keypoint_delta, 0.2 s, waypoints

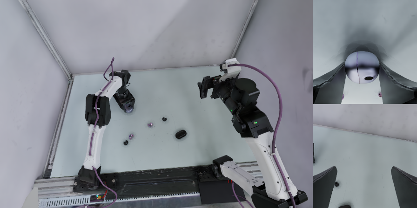R 206 548 478, -28 14 95, 96 -1 29, 85. L -193 941 605, 0 100 -2, 85 1 53, 49. Camera 956, -1 83 56, 100 2 0

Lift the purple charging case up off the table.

R497506497494503494491502501 L500492499462500475538501522
